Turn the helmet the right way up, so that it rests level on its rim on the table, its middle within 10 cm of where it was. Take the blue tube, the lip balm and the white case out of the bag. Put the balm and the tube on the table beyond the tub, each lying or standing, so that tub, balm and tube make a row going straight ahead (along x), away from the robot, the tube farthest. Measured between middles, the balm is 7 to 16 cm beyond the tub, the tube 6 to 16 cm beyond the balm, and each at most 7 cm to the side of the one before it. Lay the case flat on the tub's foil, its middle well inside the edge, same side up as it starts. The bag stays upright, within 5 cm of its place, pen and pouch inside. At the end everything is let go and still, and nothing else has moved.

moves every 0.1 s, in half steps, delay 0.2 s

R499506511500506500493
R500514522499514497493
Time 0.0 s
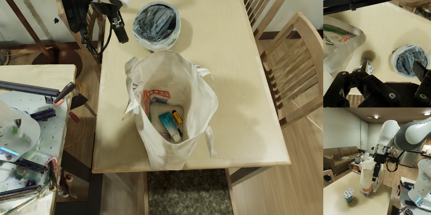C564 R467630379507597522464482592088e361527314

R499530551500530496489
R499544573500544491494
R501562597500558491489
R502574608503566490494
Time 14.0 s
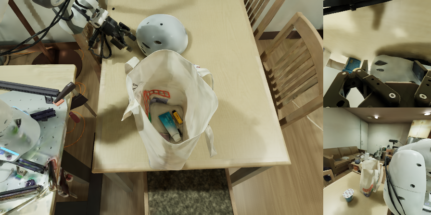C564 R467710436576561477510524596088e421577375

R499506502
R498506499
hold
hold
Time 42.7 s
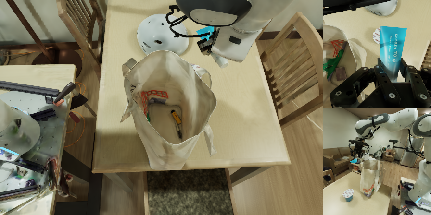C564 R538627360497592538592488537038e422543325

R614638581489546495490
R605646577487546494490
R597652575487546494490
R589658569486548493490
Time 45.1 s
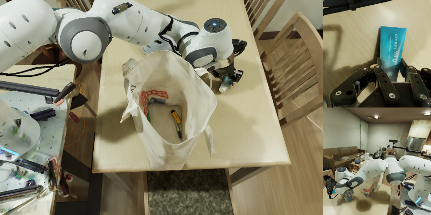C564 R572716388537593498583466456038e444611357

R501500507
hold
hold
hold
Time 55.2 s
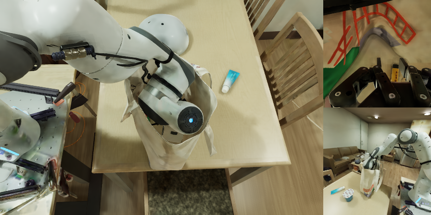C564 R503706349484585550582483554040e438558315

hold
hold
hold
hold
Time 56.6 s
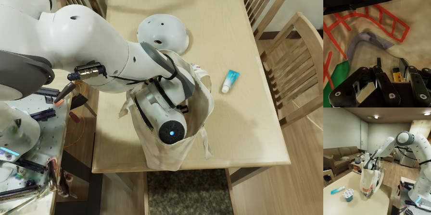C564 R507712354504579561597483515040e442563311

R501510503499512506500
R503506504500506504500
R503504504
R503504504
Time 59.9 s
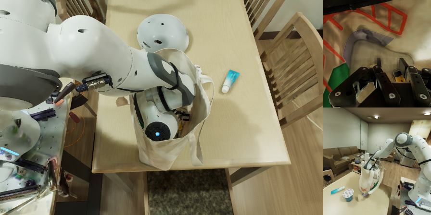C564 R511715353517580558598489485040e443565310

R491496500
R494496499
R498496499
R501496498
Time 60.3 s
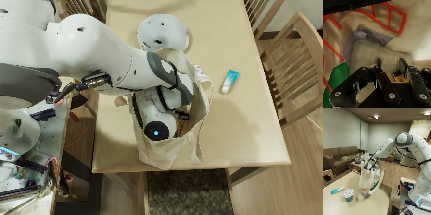C564 R510715353517580558598489487040e443565310

R503496499
R505496498
R505496498
R505496498
R505496498
R504496500
R503498499
hold
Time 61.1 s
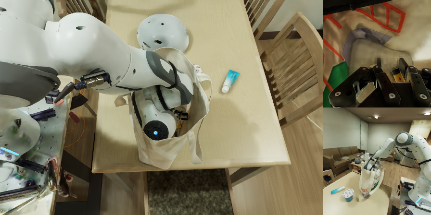C564 R510715353517580557598488487040e443564310

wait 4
R503502499501508503500
R503502495499514506500
R503504490495518506500
R504506484493522505500
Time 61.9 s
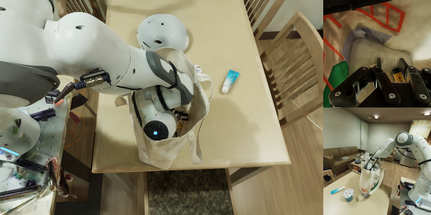C564 R510715352518580557598489485040e442564310

R503506481487520504500
R502506479483520503500
R499504484486514502500
R496502489490508502500
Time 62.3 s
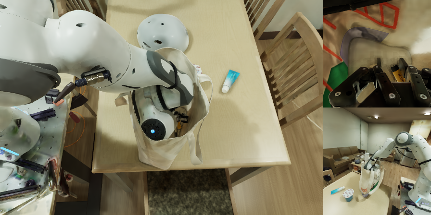C564 R511715350521583552597491476040e442564311

R495502493495504502500
R495502493
R495502493
R495502493
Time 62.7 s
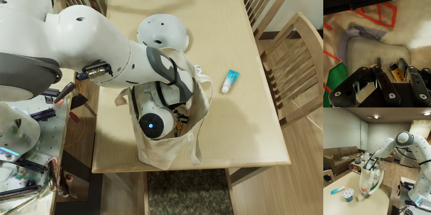C564 R511715350522584550596490474040e442564313

R496502496
R495502497
R496502500
R497502501
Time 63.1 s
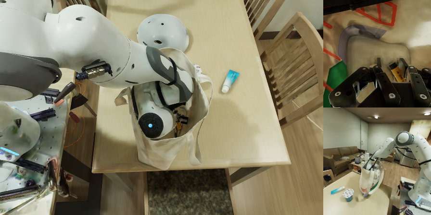C564 R511716349522585548596490473040e442564313

hold
hold
hold
hold
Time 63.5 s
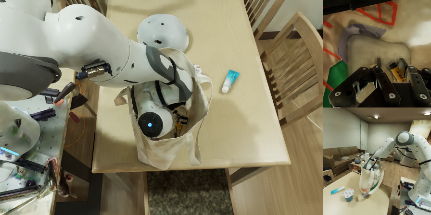C564 R511716349522585548596490473040e442563313

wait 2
R501502498501506503500
R503502495502514505500
R504502493503518508500
R504502491503518508500
R508502488501510503494
R509500487496504498494
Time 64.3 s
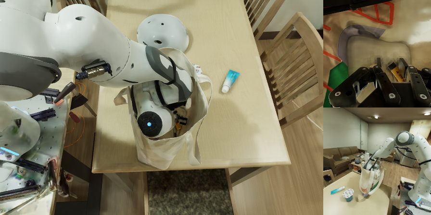C564 R510716348522585547594494467040e442563313

R510500485494500495488
R511500483492498494493
R510500485494498495468
R508502488496498496473
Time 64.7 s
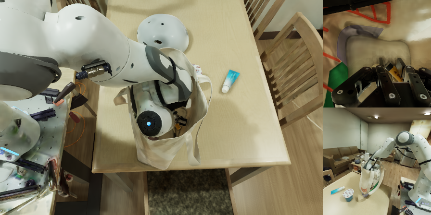C564 R511716347523586545594493466026e442563313

R509502491497498496477
R508502493497498496482
R508502493497498496482
R508502493497498496482
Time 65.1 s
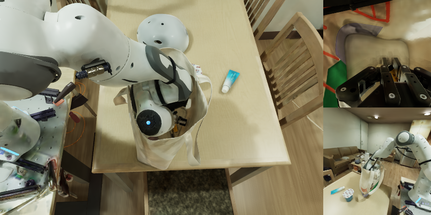C564 R511716347524586545594492466018e442563313

R508502493
R507502495
R507502495
R506502496
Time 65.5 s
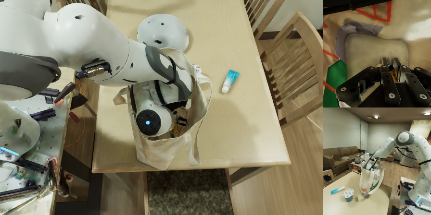C564 R511716346524586544594491467018e442563313

R505502498
R504502500
R503502504
R503502504
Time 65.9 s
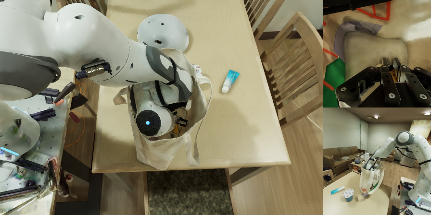C564 R511716346525587544594490467018e442563313

R503502504
hold
hold
hold
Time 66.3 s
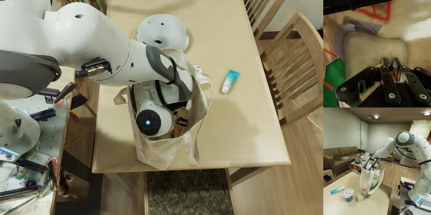C564 R512716346525587543594490467018e442563313

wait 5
R493500510504496504490
R487500518509490509490
R479498523512486513490
R474496525511484514490
R468494524512484517490
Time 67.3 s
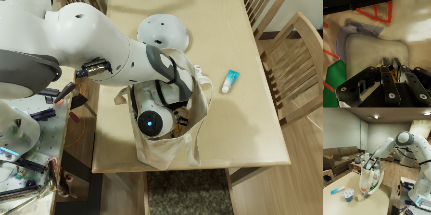C564 R512716348522585547595493469018e442563313

R464494527511482519490
R461492525511482519490
R459492524511482519490
R467492517506486514490
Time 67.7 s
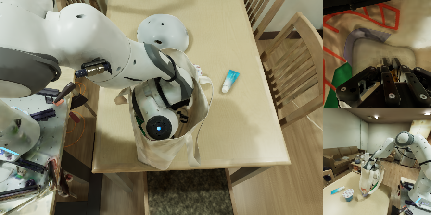C564 R509715352512583554597501477017e442564314

R476492508502492510490
R483492503501496507518
R486492502500496504518
R485492499500496504518
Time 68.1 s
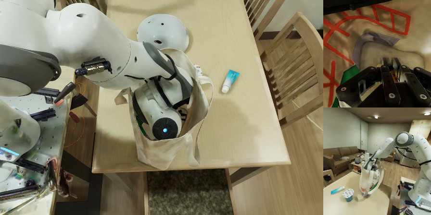C564 R507715354507582557598505481017e442564314

R486494497500496504510
R488492496
R490492497
R492492498
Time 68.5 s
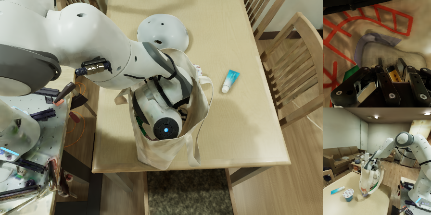C564 R506715354504582557598507483035e442564314

R494492499
R496492500
R496492498
R498492499
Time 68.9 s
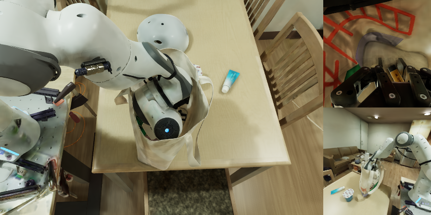C564 R505715354504582557598507483035e442563314

R498494499
hold
hold
hold
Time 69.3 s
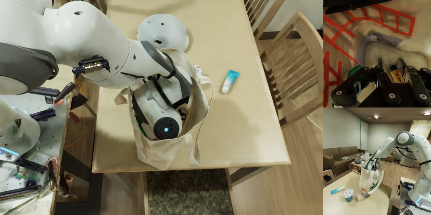C564 R505714354504582557598507483035e442563314

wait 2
R503504495497494496500
R505504489494486495500
R505506485489480490500
R509506482488476487500
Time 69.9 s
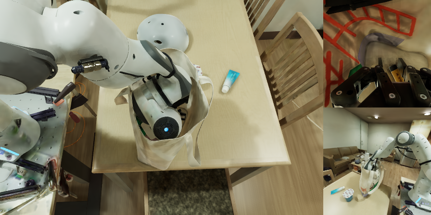C564 R505714353503583556599507485035e441562314

R511506483487474485500
R513508482487472485500
R515510483486472484500
R516510481486472484500
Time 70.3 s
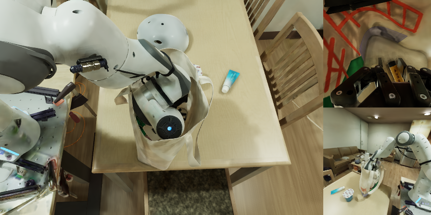C564 R504714351500585553600503496035e441562315

R517510488487478485500
R517508493490486488500
R516508495494492490500
R515508496495494493500
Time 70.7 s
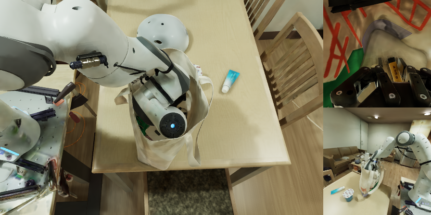C564 R504715349498587549600499506035e441562316

R515508496495496493464
R515508496495496493464
R514506498496498494468
R511506501497498496477
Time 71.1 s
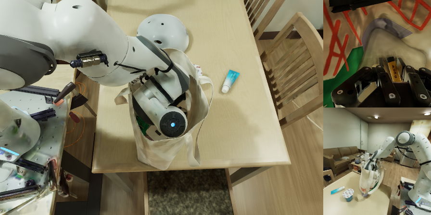C564 R505715348499588548600497508022e441562316

R506506501499500497484
R504506500500500500484
R502506501500502500484
R502506501
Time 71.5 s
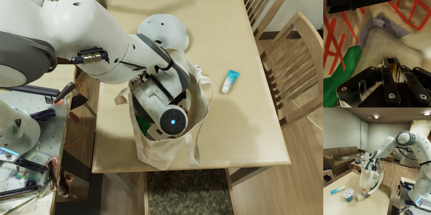C564 R506715348500588547599495509015e441562317

R502506501
R502506501
R502506501
R501506503
R499506502
R499506502
R499506502
R499506502
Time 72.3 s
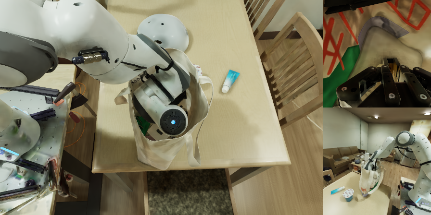C564 R506715348500588547600495508015e441562317

R499506502
R499506502
R499506502
R499506502
R497506501
R497506501
R497506501
R497506501
R490494493496480498490
R485482486491462496490
R474458476487444496490
R464436469486434497490
R461406467489440504490
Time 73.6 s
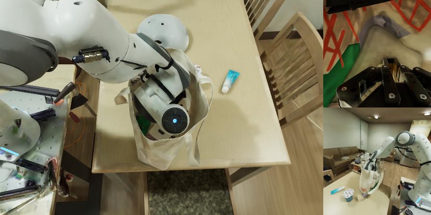C564 R506715348497590544598493521015e441561318

R461382471493450505490
R465368476498464508490
R464364478499476511490
R462370479501484512490
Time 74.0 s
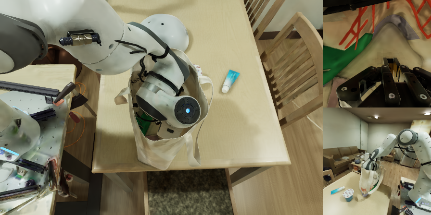C564 R505706344487592537589494545015e437556320

R459374479498492513490
R459382479497496514490
R458386481496500516490
R458390481495502515490
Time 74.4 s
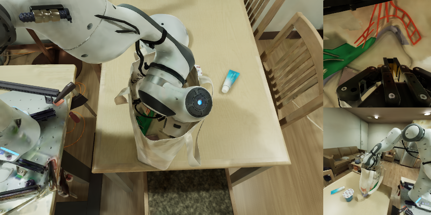C564 R504691343482591538586496551015e431549320

R460390482495502515490
R460392482494504513490
R462392483492504512490
R461390480491504509490
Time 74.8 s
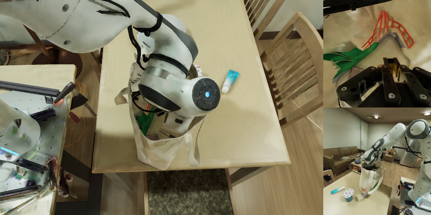C564 R503680342478590539587500550015e425544319

R459388479491506509490
R457380479490506506490
R454376475490506506490
R453364474488508505490
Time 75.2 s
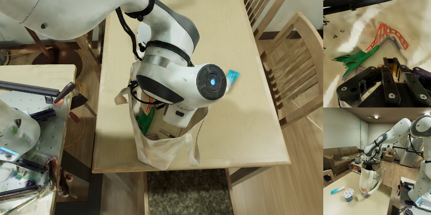C564 R503667341478590538588502547015e418539319

R452356471487508504490
R455346469485510504490
R458338468486510502490
R470332471484510501490
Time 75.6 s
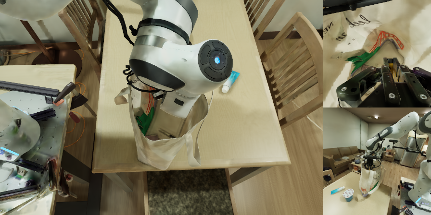C564 R502650340479591536590503544015e409534318

R481330475484512501490
R518354509484518505490
R549382540482526509490
R580424569482530513490
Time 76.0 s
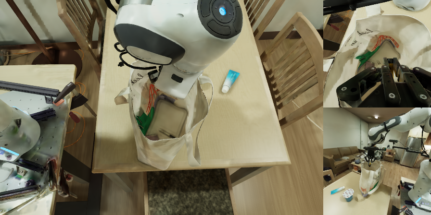C564 R503627339484593533592502539015e401531318

R599458583480534517490
R612502589479536519490
R617532588479538519490
R613560583480538517490
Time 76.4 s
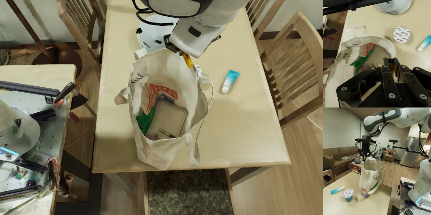C564 R517618354486594532597506523015e408535321

R609574577479540514490
R603588572479542510490
R602594569479544505490
R595604565481544502490
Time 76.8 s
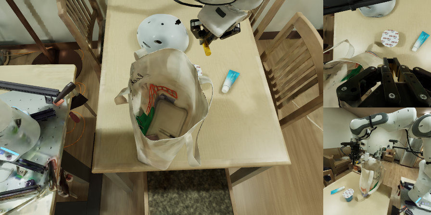C564 R532630370485595528599514504015e425546328

R590610561482544500490
R582616555481544497490
R579620548482546496490
R571626542484548492490
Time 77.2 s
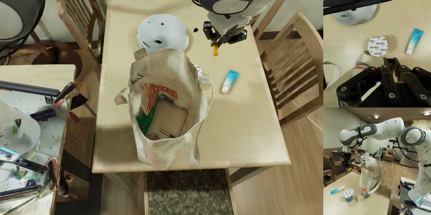C564 R544650383490596526597515483015e437560336

R566630538485548490490
R557634529487550489490
R550636525489550486490
R541640516495552484490
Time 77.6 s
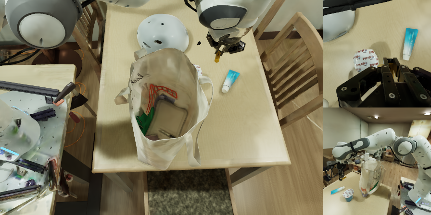C564 R552673392499598522592510461015e443574343

R534642513498552481490
R524638505503552481490
R514634498505550480490
R508604493506542483490
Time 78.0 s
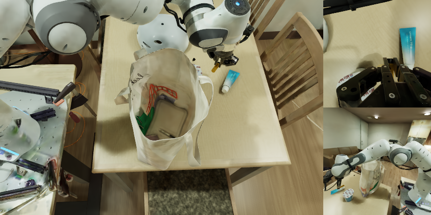C564 R557698397513597519580501440015e445587350

R505576489506536487490
R505540489506526492490
R508516488505520494490
R504500488504514497490
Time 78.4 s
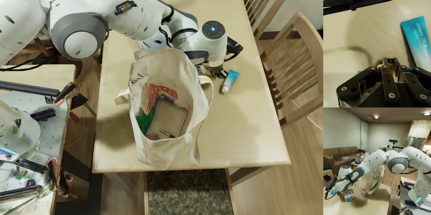C564 R557716398525595519569496427015e445596353

R500500487502510501490
R496500487501508503490
R494500486501508503490
R494500486499508502490
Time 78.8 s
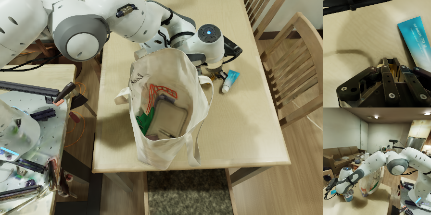C564 R558716398527594519566496425015e445598354

R494500486499506502490
R494500486
R494500486
R493500487
